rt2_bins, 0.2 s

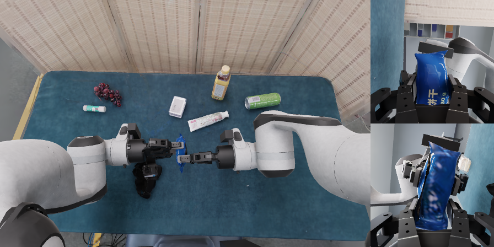R 381 -6 214, 0 100 0, 16 0 -99, 39. L 417 8 215, 0 -100 1, 7 1 100, 40. Camera 228 -5 880, 38 -2 -92, -6 -100 0

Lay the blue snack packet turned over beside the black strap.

0 128 128 128 128 128 128 129 128 128 128 128 128 128 134
